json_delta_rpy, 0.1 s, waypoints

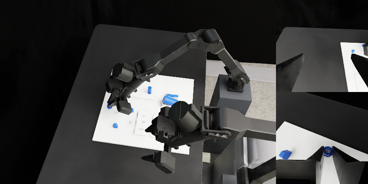R 534 -44 52, 62 23 -75, 35 -94 0, 12. L 352 249 284, 78 -1 -63, 0 -100 2, 86. Camera 321 694 1096, 8 -61 -79, -99 -13 0

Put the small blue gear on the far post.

{"right": {"position": {"x": 0.6, "y": 0.8, "z": -3.3}, "rotation": {"roll": 0.1, "pitch": -0.2, "yaw": 0.2}, "grip": 0.06}, "left": {"position": {"x": 0.0, "y": -0.1, "z": 0.0}}}
